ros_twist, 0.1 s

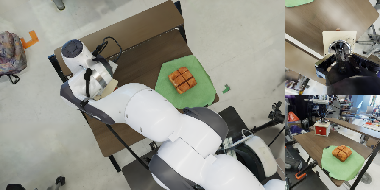R 694 270 155, 0 -1 -100, -61 79 -1, 17. Camera 279 238 1197, 25 -13 -96, -45 -89 0

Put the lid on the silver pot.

twist: {linear: {x: 0.000, y: 0.000, z: 0.000}, angular: {x: 0.00, y: 0.00, z: 0.00}}
gripper: {position: 0.004}
